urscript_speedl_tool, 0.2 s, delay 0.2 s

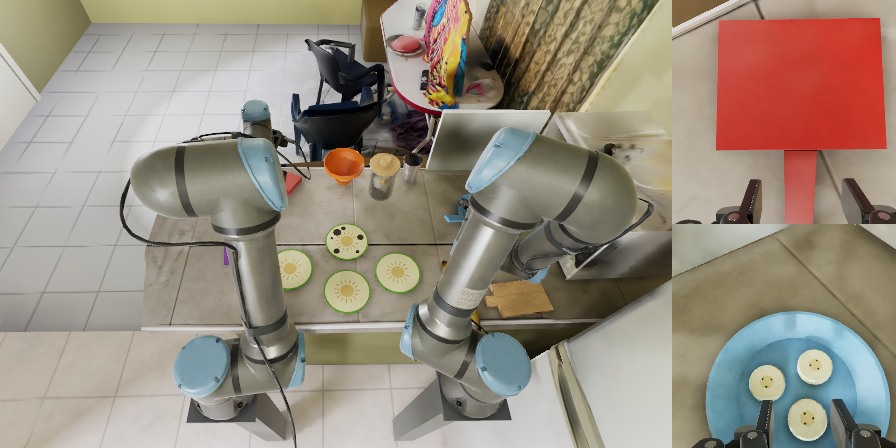R 478 947 709, 34 78 53, 85 0 -53, 42. L -210 936 799, 0 100 1, 92 0 -39, 56. Camera 997, 1 82 57, 100 -1 0

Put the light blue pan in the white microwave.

speedl(in_tool([-0.040, -0.061, -0.112, -0.49, 0.08, 0.41]), a=5) # right
rq_move(134) # right
speedl(in_tool([0.000, 0.000, 0.000, 0.00, 0.00, 0.00]), a=5) # left
rq_move(91) # left
